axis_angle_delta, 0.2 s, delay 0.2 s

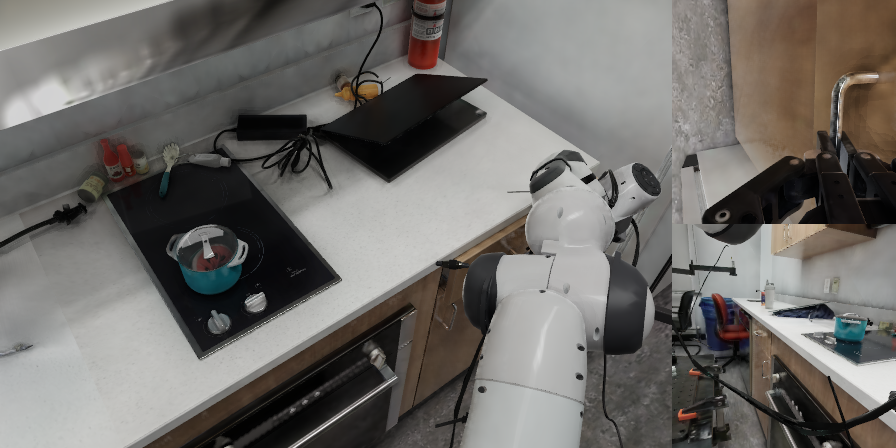R 429 -664 77, 41 6 -91, 91 0 41, 9. Camera 5 185 1077, 55 -39 -74, -57 -82 0

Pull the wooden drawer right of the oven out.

position: -6.0 0.0 0.2; rotation: 0.30 -0.94 0.13 2.9; gripper: 0.0
